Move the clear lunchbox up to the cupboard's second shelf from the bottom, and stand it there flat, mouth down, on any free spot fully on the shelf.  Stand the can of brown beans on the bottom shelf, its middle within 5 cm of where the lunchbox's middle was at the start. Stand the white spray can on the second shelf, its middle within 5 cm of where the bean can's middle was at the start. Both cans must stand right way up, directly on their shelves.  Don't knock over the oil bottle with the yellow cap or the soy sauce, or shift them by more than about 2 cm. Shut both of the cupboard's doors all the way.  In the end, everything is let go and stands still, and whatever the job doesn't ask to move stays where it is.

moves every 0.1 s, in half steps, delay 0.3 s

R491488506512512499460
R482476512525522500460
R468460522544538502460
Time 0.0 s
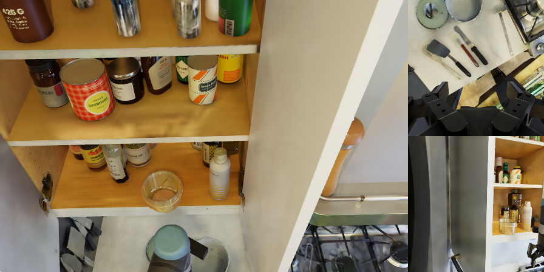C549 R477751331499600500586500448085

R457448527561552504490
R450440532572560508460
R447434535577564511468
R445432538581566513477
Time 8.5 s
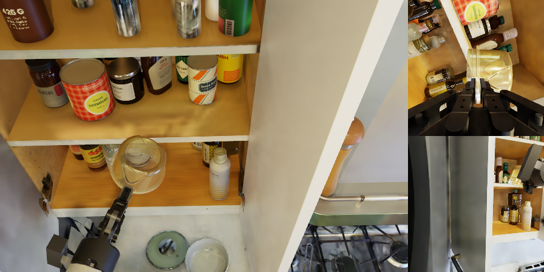C549 R456652347525500597528404493007

R500486502496500482494
R500494502498500492494
hold
hold
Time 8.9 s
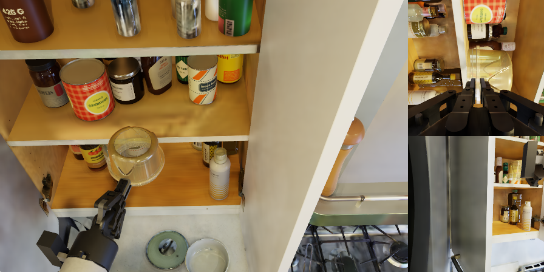C549 R456647347525500597503400499007

hold
hold
R505500528
R509502553
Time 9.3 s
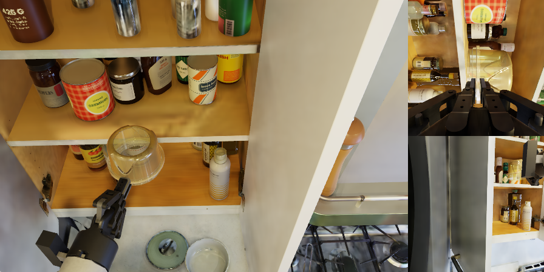C549 R456646347525500597501400500007

R515502597
R521504631
R523504649
R525504655
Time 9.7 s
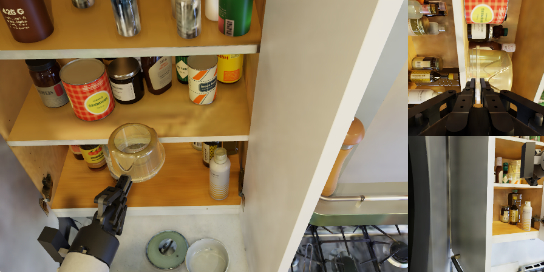C549 R456646350525500597500400500007

R522506637
R519510615
R514518583
R510524557
